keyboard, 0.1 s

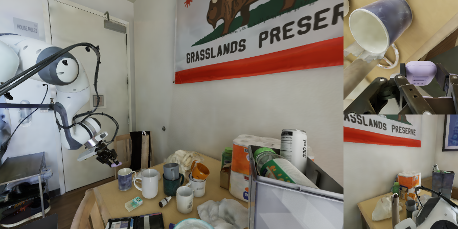R -349 408 805, 52 83 20, -84 45 30, 45. Camera 517, 0 12 99, 100 -1 0

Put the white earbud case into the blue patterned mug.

> d1 r5 k3 q3 l1 x40
